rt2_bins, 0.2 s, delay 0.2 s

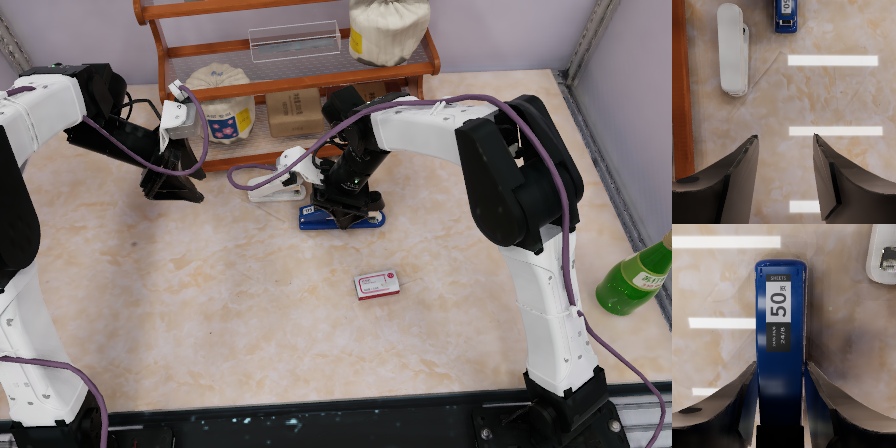R 374 -42 20, -2 46 -89, 100 0 -3, 36. L 377 180 127, 0 -82 -57, -100 -1 2, 44. Camera -128 -8 745, 56 -3 -83, -6 -100 0

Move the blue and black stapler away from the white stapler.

0 128 128 128 127 129 128 108 128 128 128 128 128 128 90
